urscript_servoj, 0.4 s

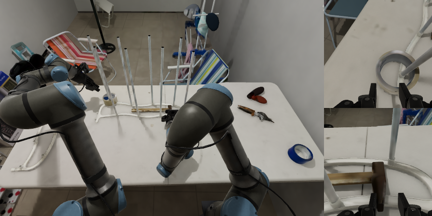R joints -43 -132 -131 36 50 33, 592 -110 27, 84 -6 -54, -6 -100 2, 33. L joints -62 -131 -69 -80 58 97, 753 392 125, 11 -56 -82, -92 -36 12, 35. Camera -60 -19 927, 62 -2 -78, -2 -100 1
servoj([-0.7433, -2.3020, -2.2904, 0.6265, 0.8796, 0.5827]) # right
rq_move(158) # right
servoj([-1.0823, -2.2895, -1.2041, -1.3925, 1.0085, 1.6937]) # left
rq_move(154) # left

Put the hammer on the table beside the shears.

servoj([-0.7487, -2.3017, -2.2994, 0.6396, 0.8836, 0.5776]) # right
rq_move(157) # right
servoj([-1.0896, -2.3400, -1.1510, -1.3974, 1.0031, 1.6995]) # left
rq_move(156) # left
